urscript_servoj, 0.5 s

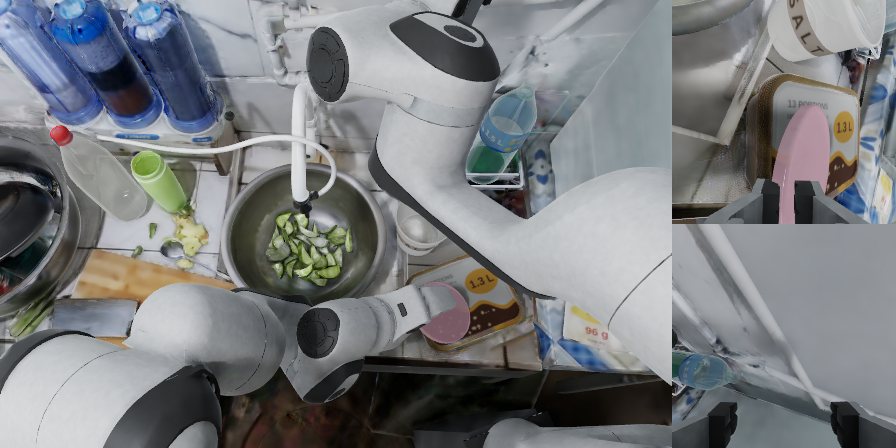R joints -14 -9 27 -117 -64 110 53, 568 -305 507, 37 -82 -44, 25 -36 90, 60. L joints -10 36 -37 -142 31 202 -25, 286 -184 109, 3 -66 -75, 3 -75 66, 9. Camera 156 14 1009, 36 -12 -93, -31 -95 0
servoj([-0.2425, -0.1535, 0.4659, -2.0374, -1.1202, 1.9192, 0.9194]) # right
rq_move(59) # right
servoj([-0.1680, 0.6252, -0.6378, -2.4720, 0.5440, 3.5219, -0.4339]) # left
rq_move(227) # left

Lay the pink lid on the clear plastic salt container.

rq_move(60) # right
servoj([-0.1407, 0.4595, -0.7422, -2.4523, 0.4601, 3.4338, -0.5822]) # left
rq_move(255) # left
